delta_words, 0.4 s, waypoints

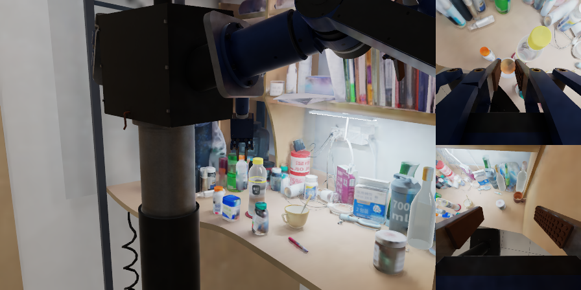R 432 43 815, 37 84 40, 67 6 -74, 75. L 90 355 1381, 3 91 40, 100 -1 -6, 21. Base. Camera 616, 0 22 98, 100 0 0

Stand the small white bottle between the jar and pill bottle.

R right 0 tipaway 0 L right 16 down 64 near 37 tipaway 0 close 12 B500500500
